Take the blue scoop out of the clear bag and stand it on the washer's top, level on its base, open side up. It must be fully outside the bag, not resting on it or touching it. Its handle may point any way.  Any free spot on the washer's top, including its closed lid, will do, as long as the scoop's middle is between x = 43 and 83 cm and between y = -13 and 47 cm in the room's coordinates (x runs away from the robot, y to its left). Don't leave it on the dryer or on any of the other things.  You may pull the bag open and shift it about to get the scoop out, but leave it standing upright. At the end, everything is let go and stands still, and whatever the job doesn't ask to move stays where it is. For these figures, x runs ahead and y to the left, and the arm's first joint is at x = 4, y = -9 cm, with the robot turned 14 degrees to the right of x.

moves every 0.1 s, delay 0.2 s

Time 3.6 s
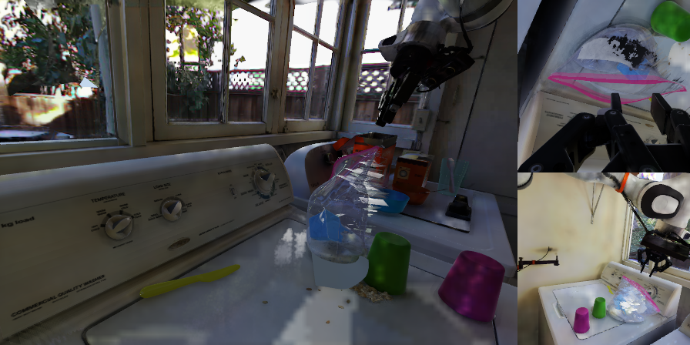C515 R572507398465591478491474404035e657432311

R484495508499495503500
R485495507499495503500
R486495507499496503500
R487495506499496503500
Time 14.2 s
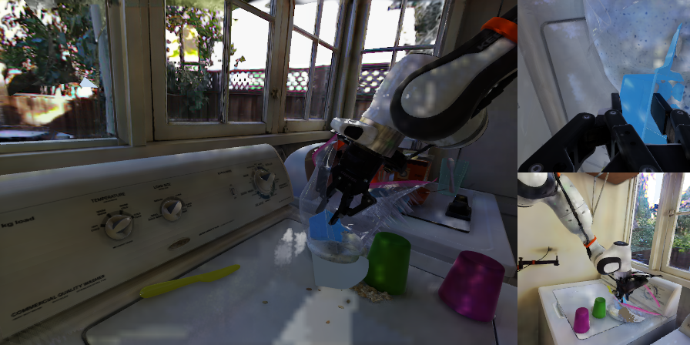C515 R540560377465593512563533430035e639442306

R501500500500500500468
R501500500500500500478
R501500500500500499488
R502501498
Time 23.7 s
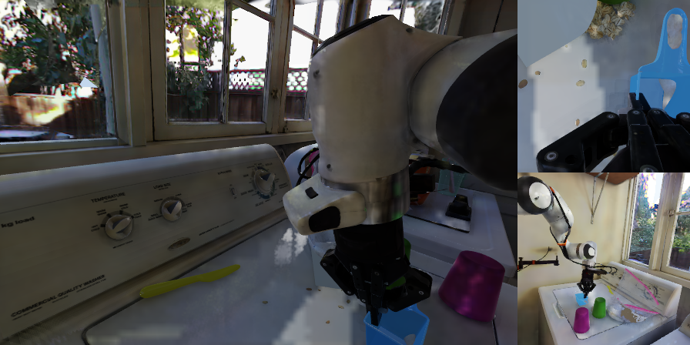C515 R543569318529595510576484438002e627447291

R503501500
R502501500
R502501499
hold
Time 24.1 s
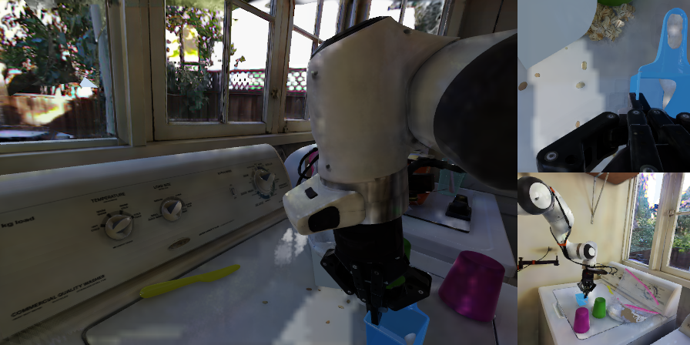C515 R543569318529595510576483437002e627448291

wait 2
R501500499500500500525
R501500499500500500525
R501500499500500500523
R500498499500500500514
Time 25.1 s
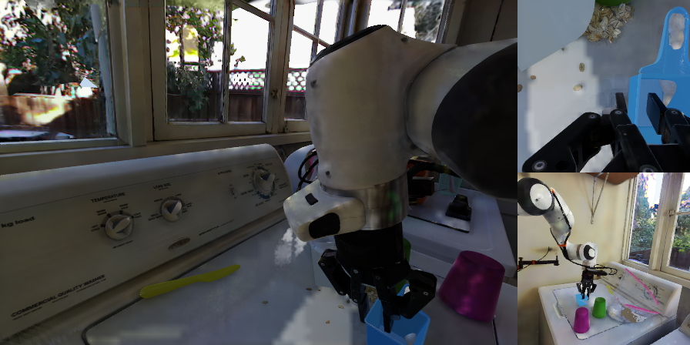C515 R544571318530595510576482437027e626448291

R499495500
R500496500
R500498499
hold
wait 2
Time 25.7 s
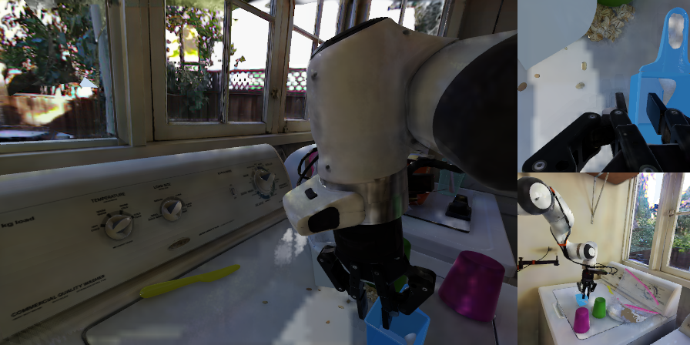C515 R543569318529595510576483437027e627448291

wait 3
R494478498
R487455495
R479434493
R475423492
R480443493
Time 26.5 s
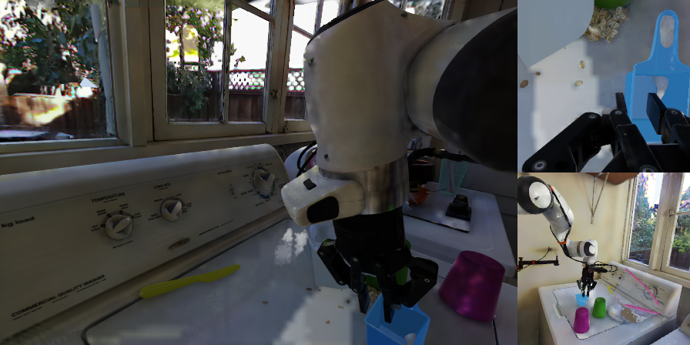C515 R542564318530595510576482437027e627447290

R487469495
R493493497
R496505498
R497507498
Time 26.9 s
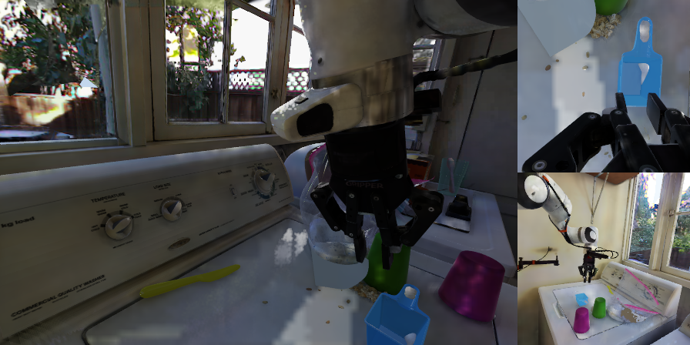C515 R538545316529595511576484437027e630444289

R496506499
R495503499
R495500499
R497499499
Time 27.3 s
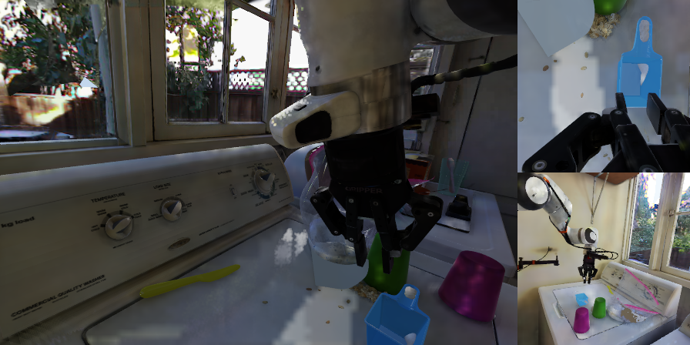C515 R538547316530595511576483437027e629445289

R499498500
hold
hold
hold
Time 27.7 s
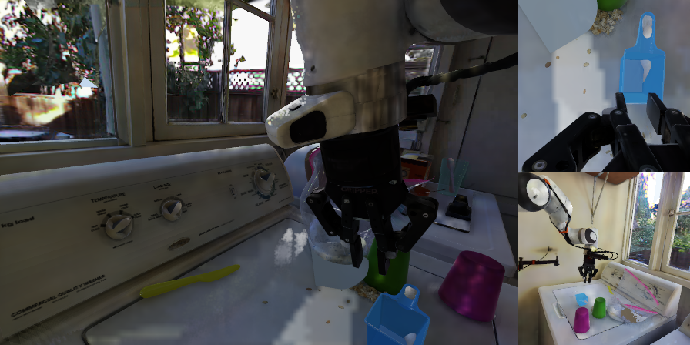C515 R536547316530595510576483437027e628445289

hold
hold
hold
hold
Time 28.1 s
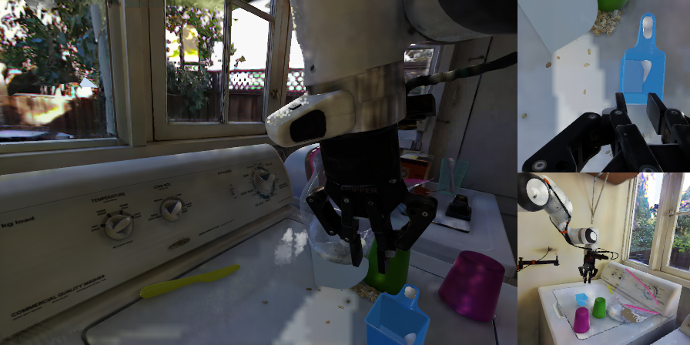C515 R537547316530595510576483437027e628445289

hold
hold
hold
hold
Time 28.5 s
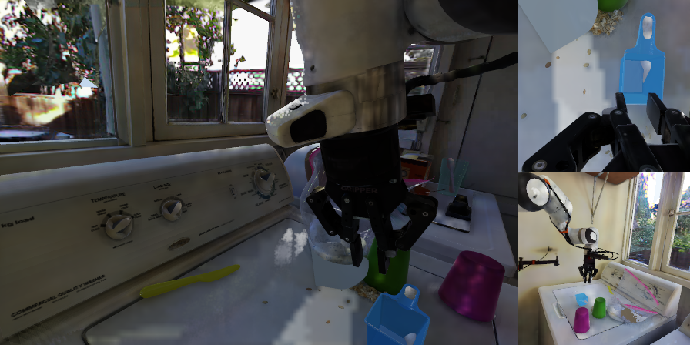C515 R537547316530595510576483437027e628445289

hold
hold
hold
hold
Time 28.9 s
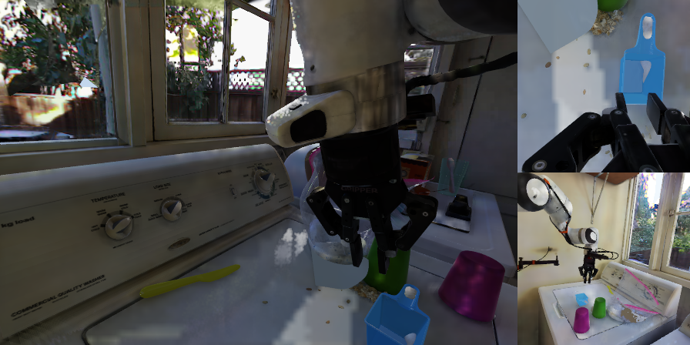C515 R537547316530595510576483437027e628445289

hold
hold
hold
hold
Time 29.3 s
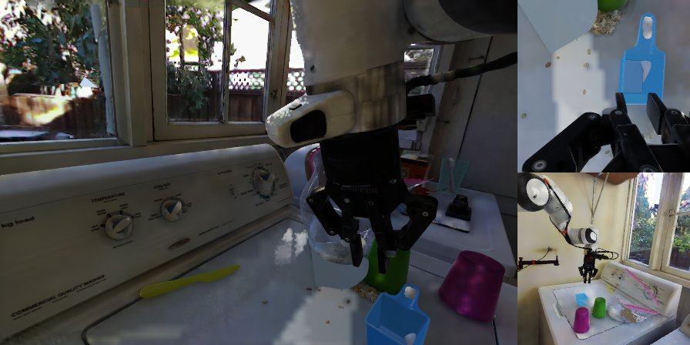C515 R537547316530595510576483437027e628445289

done
